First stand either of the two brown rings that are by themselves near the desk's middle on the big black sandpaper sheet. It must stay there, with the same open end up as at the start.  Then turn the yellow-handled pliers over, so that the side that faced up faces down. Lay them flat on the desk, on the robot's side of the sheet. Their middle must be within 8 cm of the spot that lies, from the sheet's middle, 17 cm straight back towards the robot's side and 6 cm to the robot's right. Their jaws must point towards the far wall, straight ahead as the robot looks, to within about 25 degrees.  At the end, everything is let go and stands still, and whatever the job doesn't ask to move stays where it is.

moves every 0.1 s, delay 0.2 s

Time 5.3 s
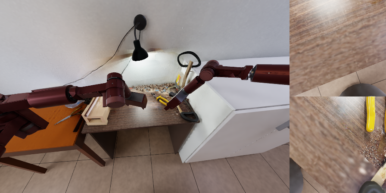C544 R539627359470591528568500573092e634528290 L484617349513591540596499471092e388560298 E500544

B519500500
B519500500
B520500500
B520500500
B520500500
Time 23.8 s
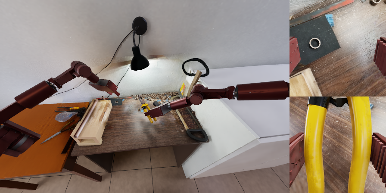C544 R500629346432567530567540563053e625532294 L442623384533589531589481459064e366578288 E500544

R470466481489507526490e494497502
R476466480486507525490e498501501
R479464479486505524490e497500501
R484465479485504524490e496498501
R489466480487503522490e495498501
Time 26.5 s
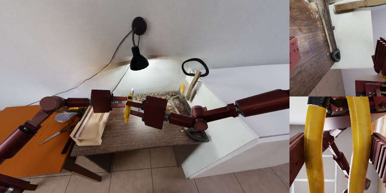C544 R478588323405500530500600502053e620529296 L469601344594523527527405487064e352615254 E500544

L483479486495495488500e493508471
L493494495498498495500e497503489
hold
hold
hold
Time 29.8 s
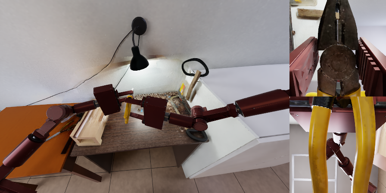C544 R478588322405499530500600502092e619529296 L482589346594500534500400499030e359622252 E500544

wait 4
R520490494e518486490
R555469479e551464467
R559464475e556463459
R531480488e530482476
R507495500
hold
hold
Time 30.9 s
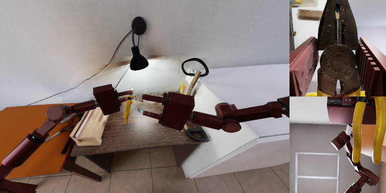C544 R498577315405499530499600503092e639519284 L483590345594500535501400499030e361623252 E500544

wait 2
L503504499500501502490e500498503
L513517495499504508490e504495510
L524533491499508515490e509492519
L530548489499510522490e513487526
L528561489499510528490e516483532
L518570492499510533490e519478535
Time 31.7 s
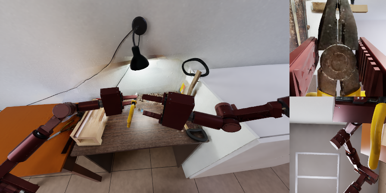C544 R498578315405499530499600503092e639519284 L490601343595516527517401500030e364620257 E500544

L503573499500508538490e521473538
L486569510502504541490e523469538
L469558520503500542490e524467536
L455542528505496542490e524466533
L446524535508493539490e522466528
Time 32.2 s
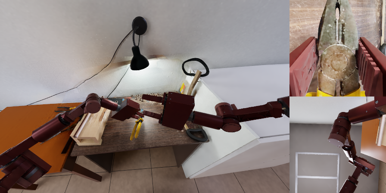C544 R498578315405499530499600503092e639519284 L493636341571569513570429497030e373609274 E500544

L446508536509492534490e519468523
L451496532509492529490e517473518
L462490525508494521490e513479513
L478491514505496512490e507488507
L492496505502498504490e503495503
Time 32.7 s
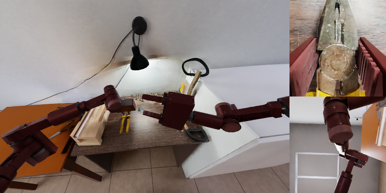C544 R498578315405499530499600503092e639519284 L464647358505595530600493505030e384592289 E500544

hold
hold
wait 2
L499505501
L499511501
L499513500500501501490
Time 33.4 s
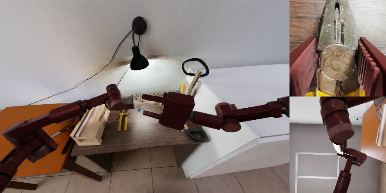C544 R498578315405499530499600503092e639519284 L461645361498594533600500507030e386589290 E500544

L499511500
L500509500
L500508500
L500507500
L500507500
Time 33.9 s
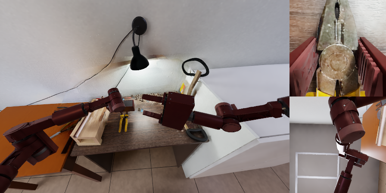C544 R498578315405499530499600503092e639519284 L461651361497594533600501506030e386591290 E500544

L500504500500500500528
L500501500500500500528
L500500500500500500518
hold
hold
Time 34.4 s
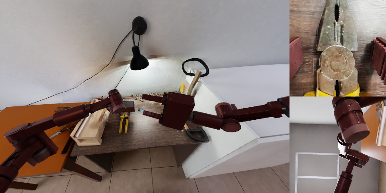C544 R498578315405499530499600503092e639519284 L461652361497594533600500506058e386592289 E500544

hold
L500495499
L500489498
L500490498
L500490498
L500487498
L500490499
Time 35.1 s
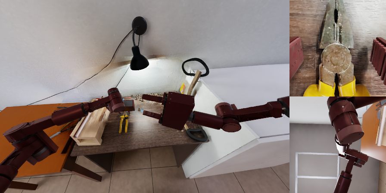C544 R498578315405499530499600503092e639519284 L461649361498594534600501506058e386591290 E500544

L500490498
L500488497
L499490499
L499490499
L500487498
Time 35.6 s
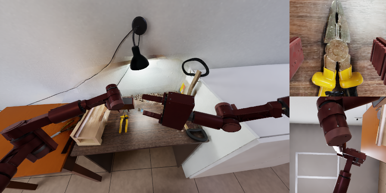C544 R498578315405499530499600503092e639519284 L461643360498594534600501506058e385588291 E500544

L501491498
L500497499
hold
hold
hold
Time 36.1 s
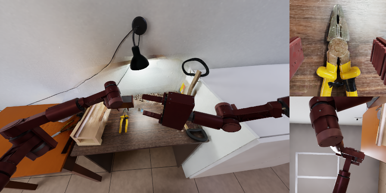C544 R498578315405499530499600503092e639519284 L461639359497594534600501506058e385587291 E500544

hold
hold
hold
hold
hold
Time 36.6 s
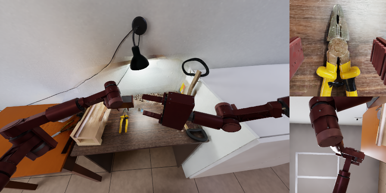C544 R498578315405499530499600503092e639519284 L461639359498594534600500506058e385587291 E500544

hold
hold
hold
hold
hold
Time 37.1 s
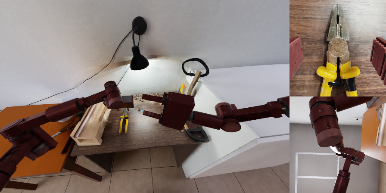C544 R498578315405499530499600503092e639519284 L461639359498594534600500506058e385587291 E500544

done
